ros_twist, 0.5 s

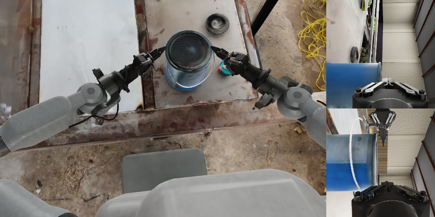R 501 -198 193, 71 71 1, 0 0 100, 0. L 520 -41 188, 55 -84 0, 0 0 100, 0. Camera 117 9 848, 29 -3 -96, -11 -99 0

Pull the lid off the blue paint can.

right_twist: {linear: {x: 0.004, y: -0.016, z: -0.043}, angular: {x: 0.00, y: 0.00, z: 0.00}}
right_gripper: {position: 0.000}
left_twist: {linear: {x: 0.006, y: 0.007, z: -0.033}, angular: {x: 0.00, y: 0.00, z: 0.00}}
left_gripper: {position: 0.000}
